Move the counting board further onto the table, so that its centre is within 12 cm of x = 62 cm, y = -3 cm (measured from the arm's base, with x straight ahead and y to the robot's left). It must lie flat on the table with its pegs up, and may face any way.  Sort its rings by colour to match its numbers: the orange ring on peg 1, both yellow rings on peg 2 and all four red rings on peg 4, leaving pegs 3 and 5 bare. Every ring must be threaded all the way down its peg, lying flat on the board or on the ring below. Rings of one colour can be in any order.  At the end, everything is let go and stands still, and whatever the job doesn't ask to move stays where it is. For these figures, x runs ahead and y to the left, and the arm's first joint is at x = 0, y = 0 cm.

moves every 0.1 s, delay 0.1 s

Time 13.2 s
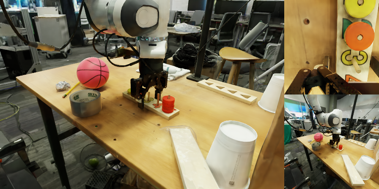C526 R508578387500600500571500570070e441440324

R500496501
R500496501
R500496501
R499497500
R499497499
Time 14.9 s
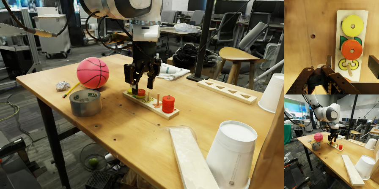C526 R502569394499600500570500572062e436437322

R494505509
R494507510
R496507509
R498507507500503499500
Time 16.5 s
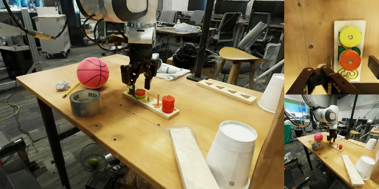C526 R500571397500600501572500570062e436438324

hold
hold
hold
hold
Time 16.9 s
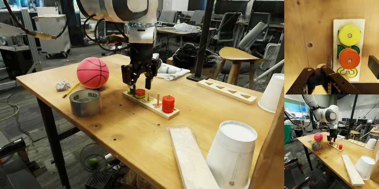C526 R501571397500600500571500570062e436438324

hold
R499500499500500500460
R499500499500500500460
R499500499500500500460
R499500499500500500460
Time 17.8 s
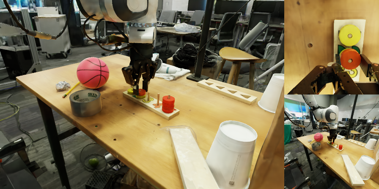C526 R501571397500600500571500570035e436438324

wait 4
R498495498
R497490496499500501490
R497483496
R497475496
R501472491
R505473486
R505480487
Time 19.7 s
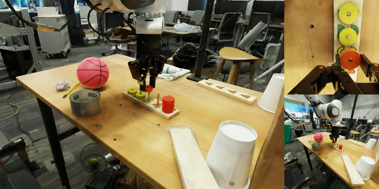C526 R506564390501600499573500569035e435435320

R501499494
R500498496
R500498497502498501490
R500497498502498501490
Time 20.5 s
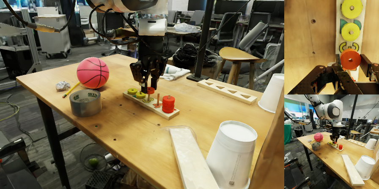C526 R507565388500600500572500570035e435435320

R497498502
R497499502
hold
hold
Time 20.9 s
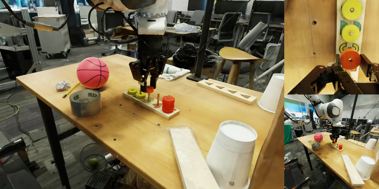C526 R507564388500600501571499570035e434435319

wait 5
R502503502
R503505503
R503505503
R503505503
R503505503
R503505503
R503505503
R503504503
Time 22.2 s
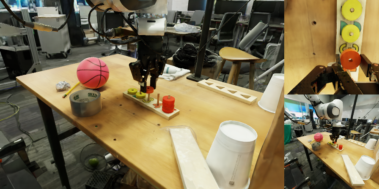C526 R507564388500600501571499570035e435435319

R503502503
R502500502
R502499502
hold
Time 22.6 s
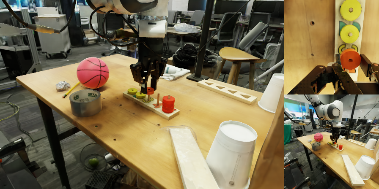C526 R507565389500600501571499570035e436436320

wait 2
R498500498
R498500498
R498500498
R498500498
R498500498
R498500498
R498501498
R498501498
R498502498
R498503498
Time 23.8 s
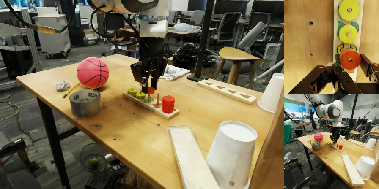C526 R508565389500600501571499570035e436436320

R499503499
R499504499
R500504500
R500504500
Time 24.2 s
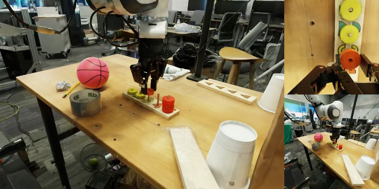C526 R507566389500600501571500570035e436436320

R500503500
R501502501
hold
hold
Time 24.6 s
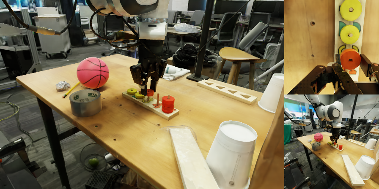C526 R507567389499600500571500570035e436436320

hold
hold
hold
hold
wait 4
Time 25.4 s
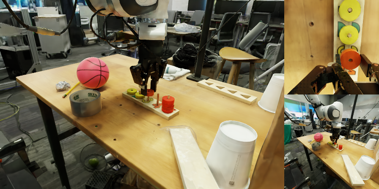C526 R507567389500600501572500570035e436436321

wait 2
R500504499
R500508499
R500511499
R499512500
R500512500
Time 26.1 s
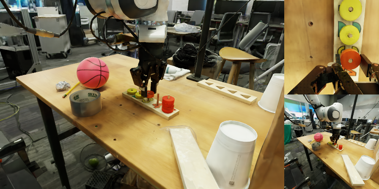C526 R507569389500600501572499570035e437437321

R500510500
R500509500
R500508500
R500506500500499500514
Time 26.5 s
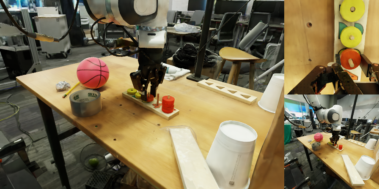C526 R507572389500600501572499570035e438438322

R500503500500499500513
R500501499500500500513
R500500499500500500507
hold
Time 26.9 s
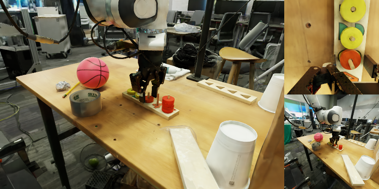C526 R507573389500600501572499570048e439438323

hold
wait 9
R491496509500499500522
R482492518500499500522
R475492525500500500511
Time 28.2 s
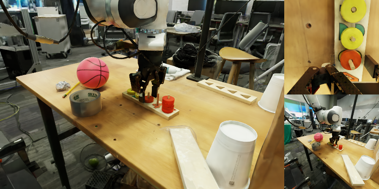C526 R506573390500600501571499570055e438438323

R472491528
R475492525499500500494
R480493520
R485494515
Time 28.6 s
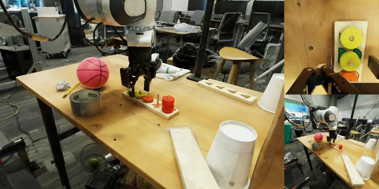C526 R499573398500600501571499571062e436438325

R490494510
R493496508
R494498507
R494500507
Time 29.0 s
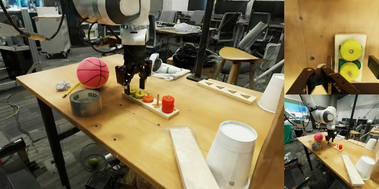C526 R495572401500600501571499571062e435438326

R494501508
R494503509
R494504508
R496504507
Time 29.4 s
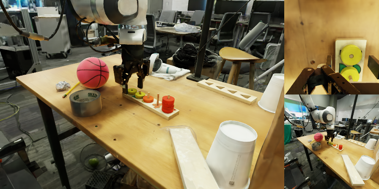C526 R494572402501600501571499571062e434438327

R499503505
R500502505
R501502504
R501502504
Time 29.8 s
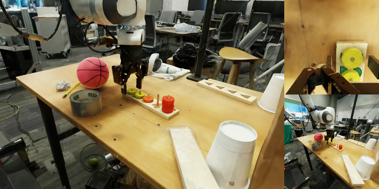C526 R493573403500600501571499571062e434438327

R501502504
R501501503
R501501502
hold
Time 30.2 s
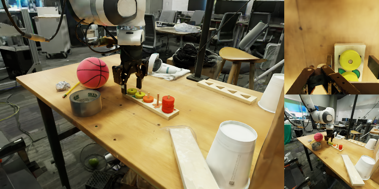C526 R493573404501600501571499571062e435439328

hold
R500499498
R500499498
R499499499
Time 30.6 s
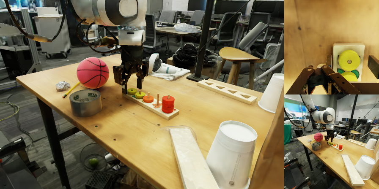C526 R493574404500600500571500570062e435439328

hold
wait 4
R500499499500500500460
R500499499500500500460
R500499499500500500460
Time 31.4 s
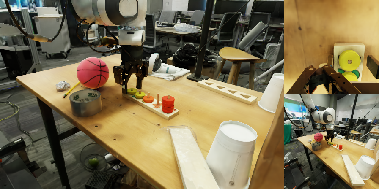C526 R493574404500600500571500570054e435439328

R500499499500500500460
R500499499500500500461
R500499499500500500465
R500499499500500500465
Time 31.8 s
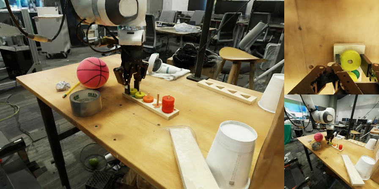C526 R493574404500600500571500570035e435439328

R500499499500500500465
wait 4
R499494498
R498489496
R498482496
R498477497
R502478492
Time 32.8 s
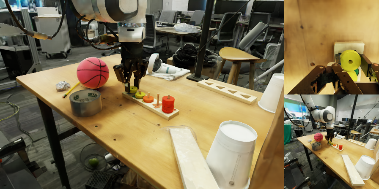C526 R493571404500600500571500570035e434438327

R506481487
R506489488
R507496486
R506501486
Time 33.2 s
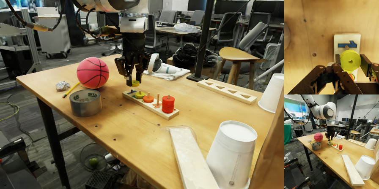C526 R495565401501600500572500570035e432436324

R506503486
R505503488
R505502490
R503501491
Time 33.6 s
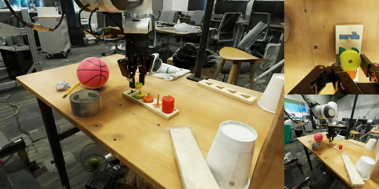C526 R498565398500600499572501570035e433436323

R503503494
R503506496
R502506498
R501506500
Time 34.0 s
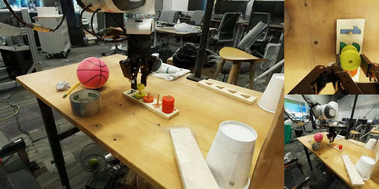C526 R499565396500600499572501570035e433436322

R500505501
R500505502
R499505502
R499505502
R500505502
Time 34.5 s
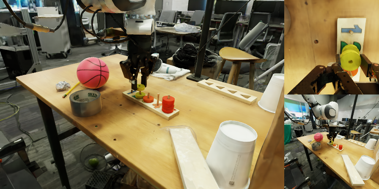C526 R499566395500600498571501570035e433436322

R501504503
R501503502
R500502502
R500502502
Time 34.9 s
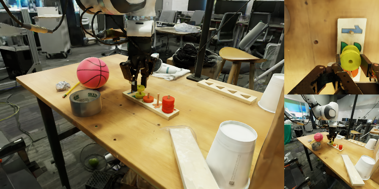C526 R499566395500600500571500570035e433436322

R500501502
R500501502
hold
hold
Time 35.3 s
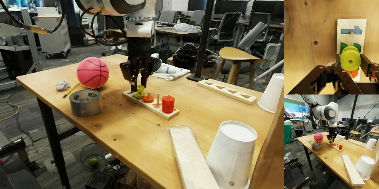C526 R499567395500600500571500570035e433436322

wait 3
R502502502
R503504503
R503504503
R503503503
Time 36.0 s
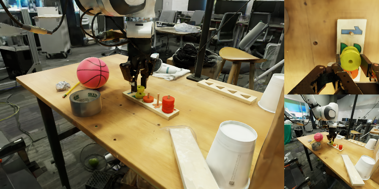C526 R499567396500600500571500570035e434436323

R502501503
R502500502
R502500502
R501500502
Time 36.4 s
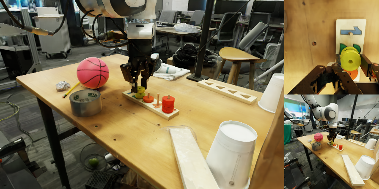C526 R500568396500600500571500570035e434436323

hold
hold
hold
hold
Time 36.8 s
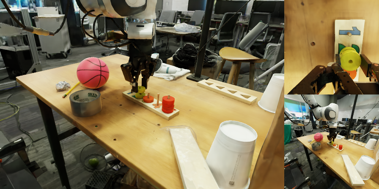C526 R500568396500600500571500571035e434437323

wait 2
R500500499
R500501499
R500502499
R500503499
R500504500
R500504500
R500504500
R500505500
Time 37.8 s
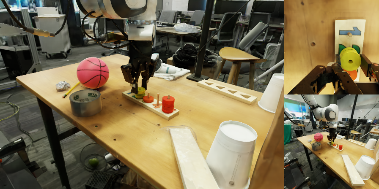C526 R500569396500600500571500570035e435437324

R501506501
R501506501
R501505501
R501503501
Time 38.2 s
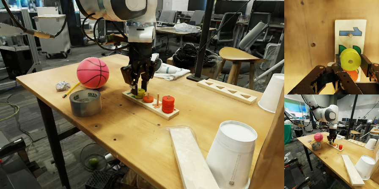C526 R500570396499600500571501570035e435437324

R501501501
hold
hold
hold
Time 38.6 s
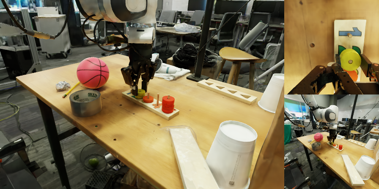C526 R500571396500600500571500570035e435438325

hold
hold
R500501500500500500514
R499501500500500500513
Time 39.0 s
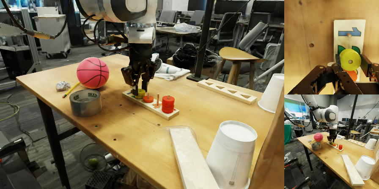C526 R500571396500600500571500570035e435438325

R499501499500500500513
R499500499500500500507
hold
hold
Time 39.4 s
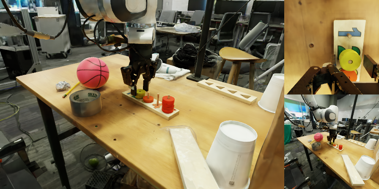C526 R500571396500600500571500571048e435438325

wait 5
R505498494500500500522
R511496488500500500522
R515496484501500500511
R516497483
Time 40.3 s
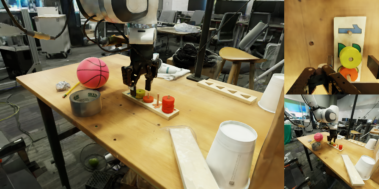C526 R501571395500600500572500570064e436438324

R514498484501498500495
R510498487
R507498489
R504498493
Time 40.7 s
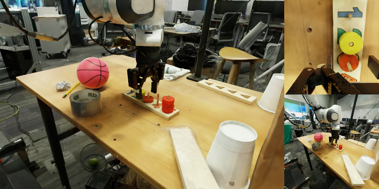C526 R506571391501600500572500570062e437438324

R503500495
R502503496
R501505496
R502506497
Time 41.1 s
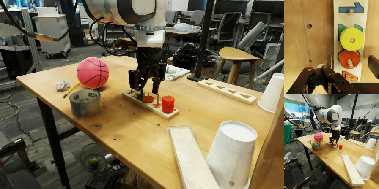C526 R507572389501600500572499570062e437438323

R502505498
R502504499
R502503499
R502502499
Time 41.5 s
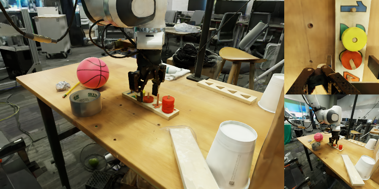C526 R506573389501600500572499570062e437438323

R502501499
R502501499
R502501500
hold
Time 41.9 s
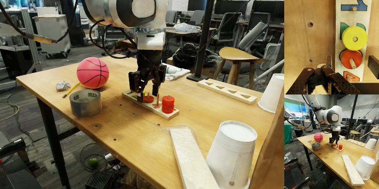C526 R507573388501600500571499570062e437438323

hold
R500501502
R499500502
hold
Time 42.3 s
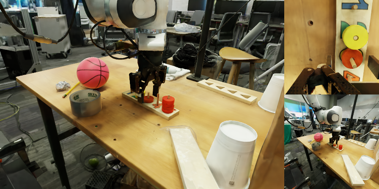C526 R507573388500600501571499571062e438438323

hold
hold
hold
hold
R501500501500500500460
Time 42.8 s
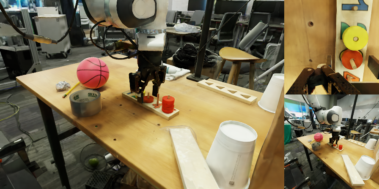C526 R507573388500600501570499571062e438438323

R501500501500500500460
R501500501500500500460
R501500501500500500460
R500500500500500500460
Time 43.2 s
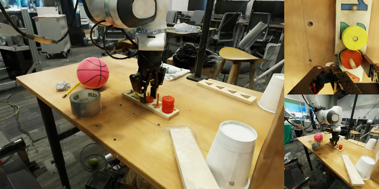C526 R507573389500600501570499571037e438438323

R500500500500500500465
R500500500500500500465
R500500500500500500465
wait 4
R499496499499500501490
R498493498
R498486498
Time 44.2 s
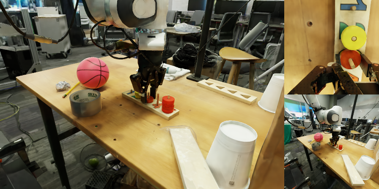C526 R507573389501600501570499571035e438438323

R497480497
R496474496
R495469495
R494467494
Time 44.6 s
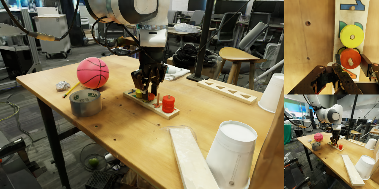C526 R508570390501600501570499571035e437437323

R493467493
R486474499
R479481506
R471491515
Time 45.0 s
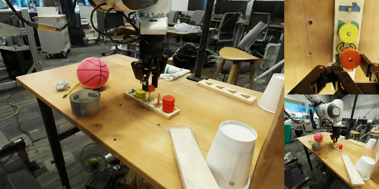C526 R508563390501600502570498571035e434435320

R466498522499501500490
R473499516
R474502514
R478505511
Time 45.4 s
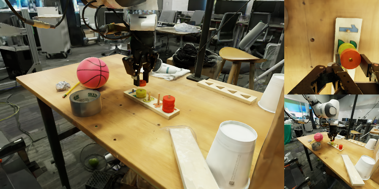C526 R500562398500600502569498572035e432435321

R480507510
R485506506
R488508505
R490508504
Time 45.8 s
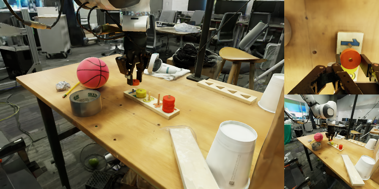C526 R495564401499600502569499572035e432435323

R491509504
R492509504
R493507503
R496508500
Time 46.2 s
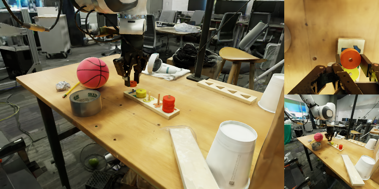C526 R493566403499600502570499572035e432436324

R498508498
R500509497
R500508496
R500505496
